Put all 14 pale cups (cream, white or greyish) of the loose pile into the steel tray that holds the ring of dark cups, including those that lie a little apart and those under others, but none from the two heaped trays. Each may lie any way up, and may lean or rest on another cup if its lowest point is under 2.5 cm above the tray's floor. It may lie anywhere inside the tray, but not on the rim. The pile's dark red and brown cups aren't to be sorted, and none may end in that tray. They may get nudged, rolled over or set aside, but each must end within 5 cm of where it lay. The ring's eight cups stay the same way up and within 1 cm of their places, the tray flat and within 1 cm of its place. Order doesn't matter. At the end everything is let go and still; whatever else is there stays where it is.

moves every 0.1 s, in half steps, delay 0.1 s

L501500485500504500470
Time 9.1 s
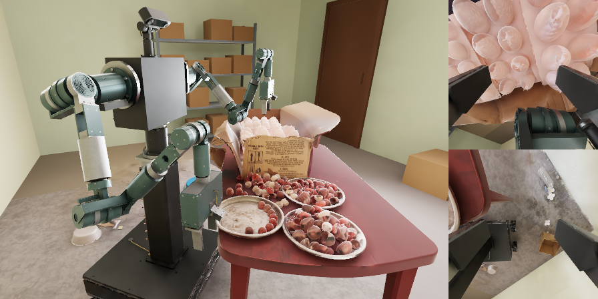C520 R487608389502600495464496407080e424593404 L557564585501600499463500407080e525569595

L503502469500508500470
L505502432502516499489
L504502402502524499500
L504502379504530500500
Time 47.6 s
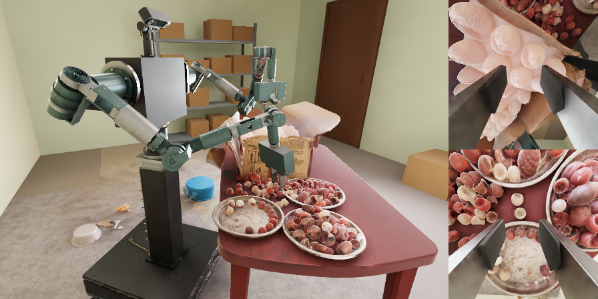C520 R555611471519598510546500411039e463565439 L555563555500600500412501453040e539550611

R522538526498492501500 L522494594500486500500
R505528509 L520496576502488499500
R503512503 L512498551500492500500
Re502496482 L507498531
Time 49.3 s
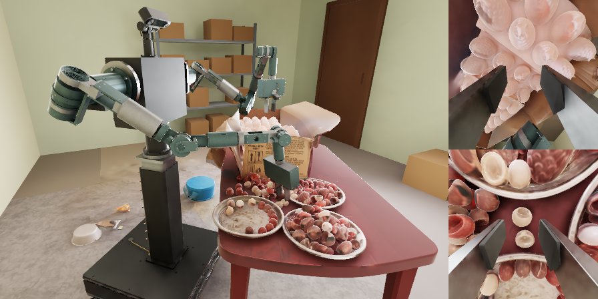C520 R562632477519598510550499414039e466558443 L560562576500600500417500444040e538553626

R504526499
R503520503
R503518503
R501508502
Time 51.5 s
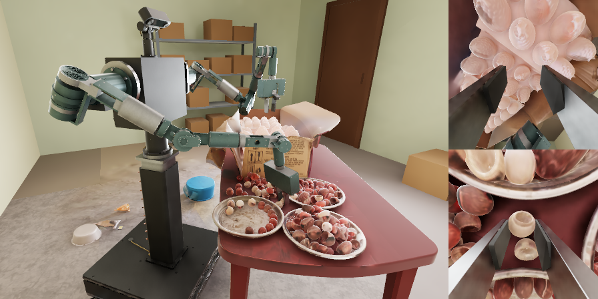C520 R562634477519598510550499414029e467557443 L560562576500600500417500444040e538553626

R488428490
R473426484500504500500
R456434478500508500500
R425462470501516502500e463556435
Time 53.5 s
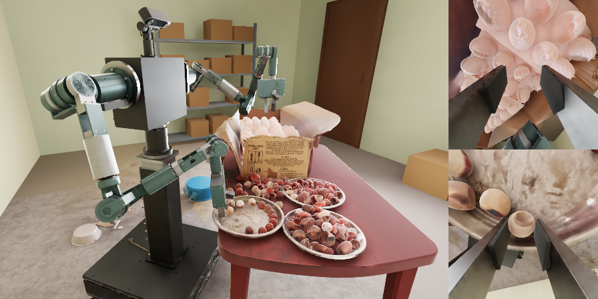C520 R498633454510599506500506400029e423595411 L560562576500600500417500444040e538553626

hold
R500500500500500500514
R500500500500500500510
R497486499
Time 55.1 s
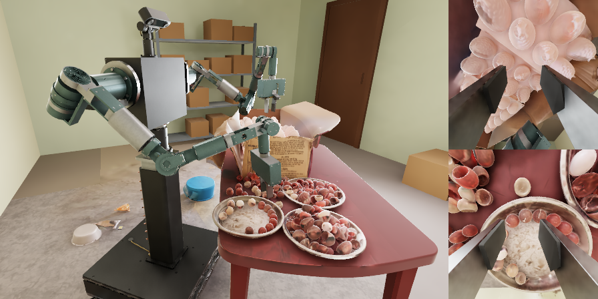C520 R545620468512599506536502407040e460569428 L560562576500600500417500444040e538553626

R558520523500488500500
R529520515
R507518508
R501512502
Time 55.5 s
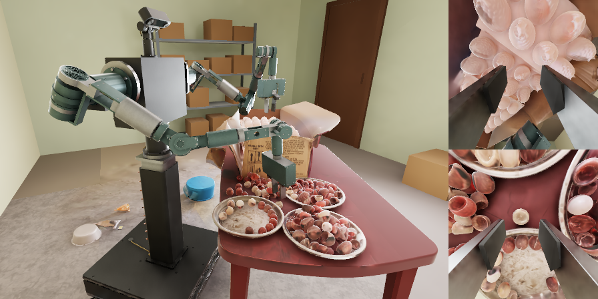C520 R555624471512599506542501409040e466558436 L560562576500600500417500444040e538553626

R500504500
hold
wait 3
R501512502
R501524504
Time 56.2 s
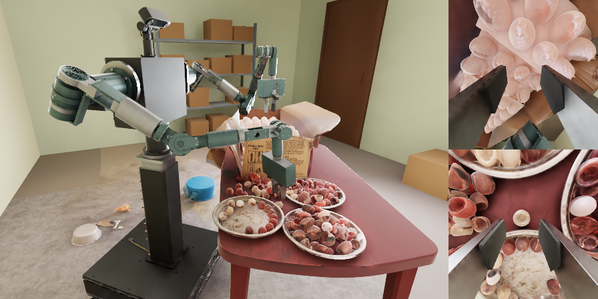C520 R556625471512599507542501409040e467558437 L560562576500600500417500444040e538553626

R501532504
R502538506
R501534504
R501526502
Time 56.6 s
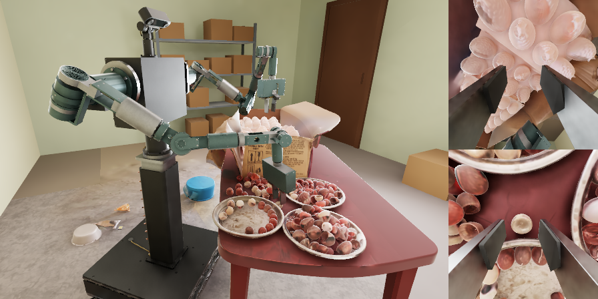C520 R556632472513599507542501409040e466558439 L560562576500600500417500444040e538553626

R503520501
R503518501
R501510502
hold
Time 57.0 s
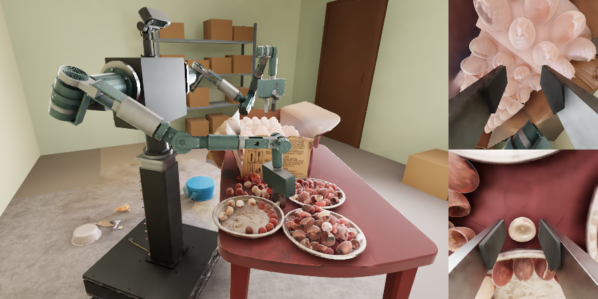C520 R556637473512599507542501409040e467558440 L560562576500600500417500444040e538553626

hold
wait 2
R500500500500500500495
R499500498500500500495
R499500498500500500493
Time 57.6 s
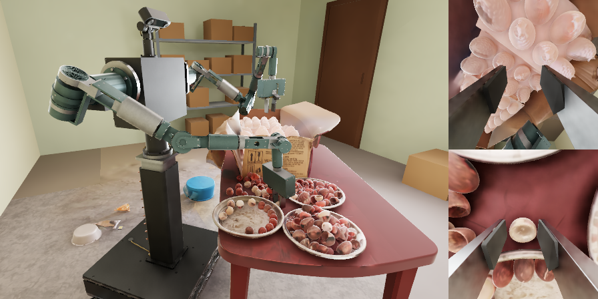C520 R556637473512599507542501409036e467558441 L560562576500600500417500444040e538553626

R500500500500500500493
R498500501500500500493
R500498500499500498493
R500500500500500500493
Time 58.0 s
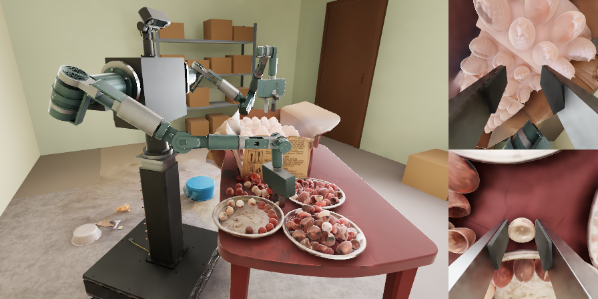C520 R557637473513599507543501410030e467558441 L560562576500600500417500444040e538553626

R500500500500500500495
R500498500500500500495
R500500500500500500507
hold
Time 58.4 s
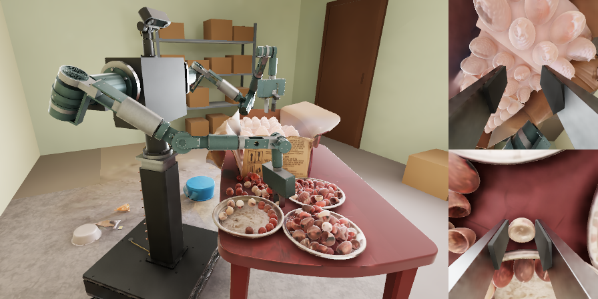C520 R557637473512599507543501409030e467558440 L560562576500600500417500444040e538553626

hold
R503488503
R506478504
R502452499
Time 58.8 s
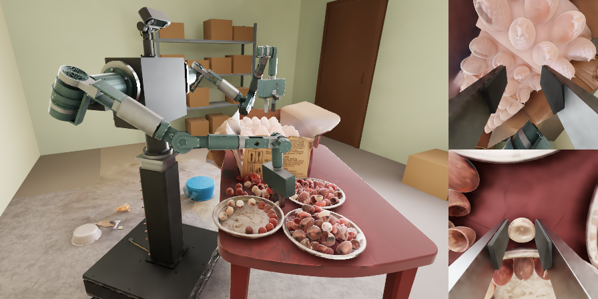C520 R557636473512599507543501409030e467558440 L560562576500600500417500444040e538553626

R494430496
R480428486
R468430478
R435460458
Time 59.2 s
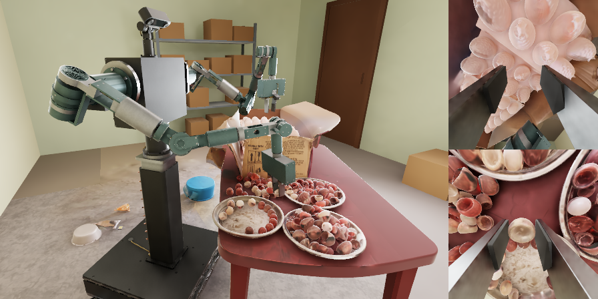C520 R554621471512599506543501410030e465560435 L560562576500600500417500444040e538553626

R409486444498500501500
R398500438e439564410
R395508430e432556410
R393508429497502503500
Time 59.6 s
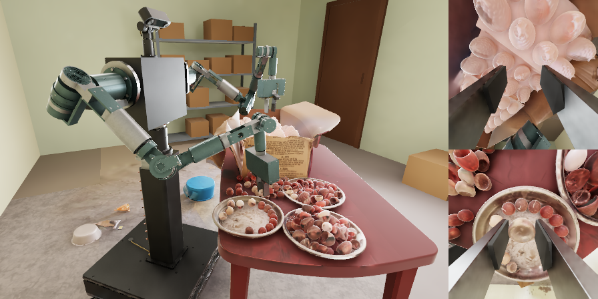C520 R535617460512599506543501409030e455572419 L560562576500600500417500444040e538553626

R391508432
R395510435
R395514436
R425540453499500503500
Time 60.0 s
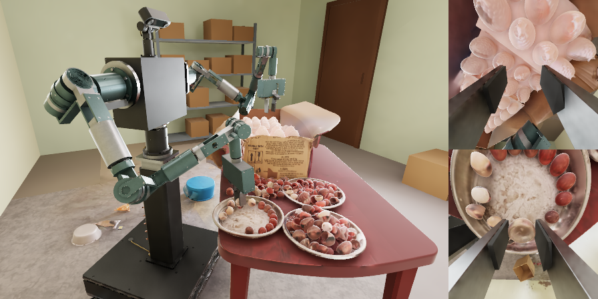C520 R512618447510599506542501409030e439582403 L560562576500600500417500444040e538553626

R456566467
R475568486
R490560495
R498540501
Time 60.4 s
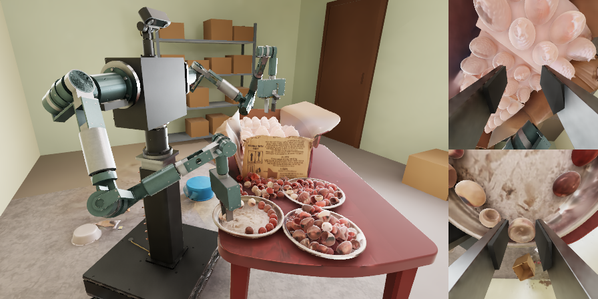C520 R503631442510599506542501409030e427587397 L560562576500600500417500444040e538553626

R498526501
R498512501
hold
hold
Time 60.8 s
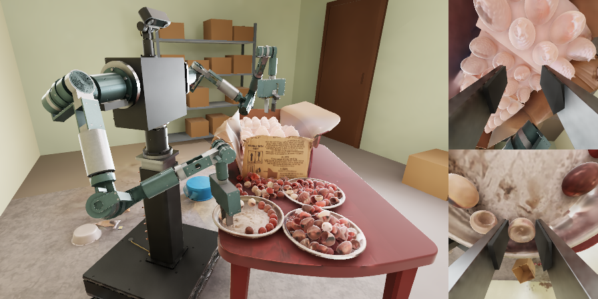C520 R503634442509599506542501409030e426588398 L560562576500600500417500444040e538553626

hold
R500500500500500500514
R500500500500500500509
R499486498
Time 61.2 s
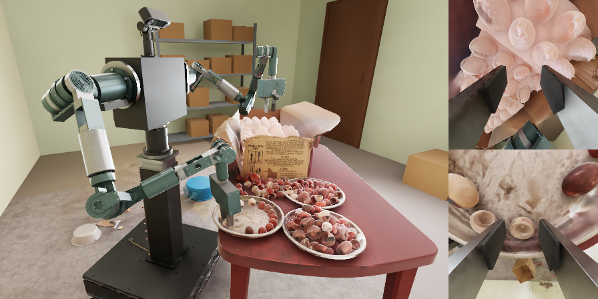C520 R503634442509599506542501409040e426587398 L560562576500600500417500444040e538553626

R497472499
R501444508
R503420520500498500500
R520444565504494499500
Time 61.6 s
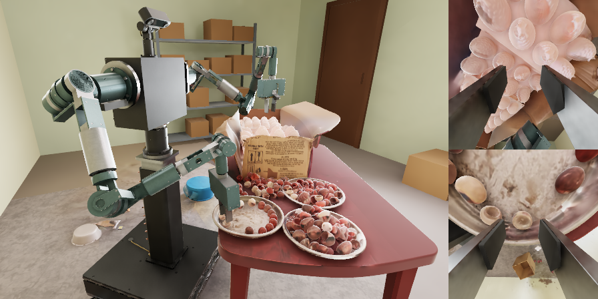C520 R502627442508600505542501409040e429586399 L560562576500600500417500444040e538553626

R535476605506490498500
R538490620504490499500
R541494628506490498500
R538496625506488498500
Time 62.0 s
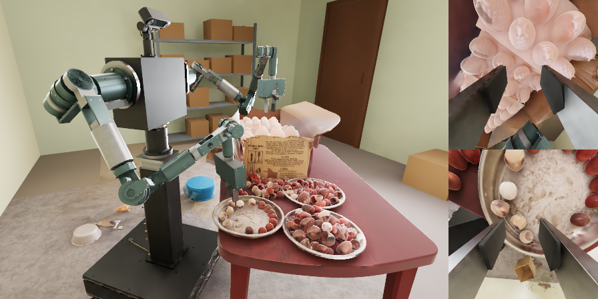C520 R509620464509599509548503412040e440584411 L560562576500600500417500444040e538553626

R538496627506488498500
R538494627506490498500e541482598
R538494627506490500500e538474597
R536496621506490500500
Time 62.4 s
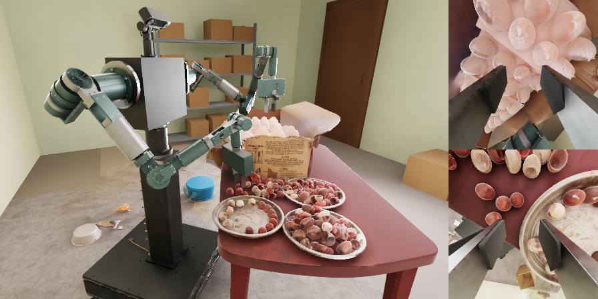C520 R519620494509599514555507417040e450580432 L560562576500600500417500444040e538553626

R536496615504490499500
R526510586504492499500
R518522566502494499500
R510524533e512482510
